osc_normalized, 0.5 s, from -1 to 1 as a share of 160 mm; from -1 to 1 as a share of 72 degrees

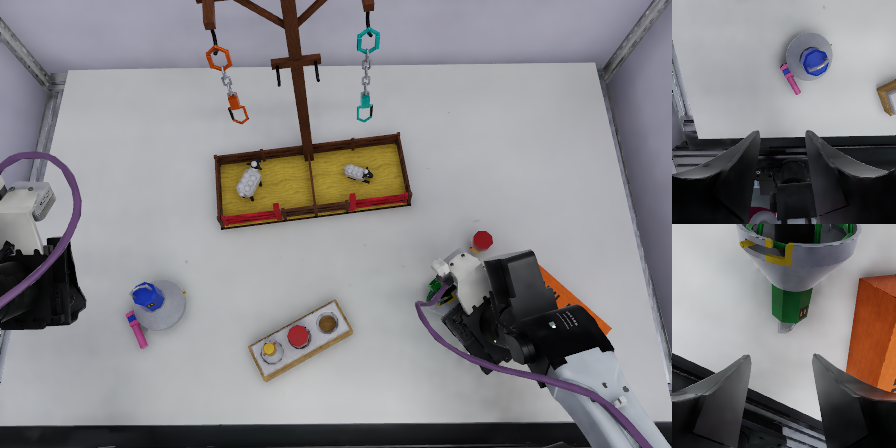R 205 -251 84, 27 16 -95, 63 -77 5, 55. L 229 326 247, 48 0 -88, 1 -100 1, 41. Camera 68 -35 899, 37 2 -93, 0 -100 -2

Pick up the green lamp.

[-0.004, -0.008, -0.023, 0.004, -0.002, -0.002, -0.29, 0.000, 0.000, 0.000, 0.000, 0.000, 0.000, 0.04]
